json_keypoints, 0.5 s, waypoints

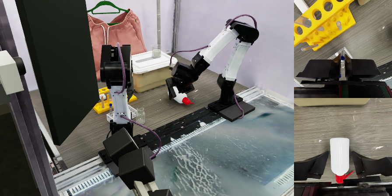R 194 -138 30, 70 -2 -71, -3 -100 0, 85. L 245 147 79, 48 -27 -84, -50 -87 0, 12. Camera -684 659 723, 71 -48 -52, -57 -82 0
{"right": {"points": [109.2, -135.3, 115.5, 195.4, -85.6, 30.2, 192.1, -190.5, 30.4]}, "left": {"points": [188.1, 178.8, 179.8, 237.6, 132.8, 79.4, 253.3, 160.2, 79.5]}}

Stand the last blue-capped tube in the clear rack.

{"right": {"points": [109.5, -135.9, 114.9, 196.0, -89.4, 30.3, 192.8, -187.2, 29.9]}, "left": {"points": [189.2, 178.1, 179.1, 235.8, 126.3, 78.9, 257.9, 164.9, 79.1]}}
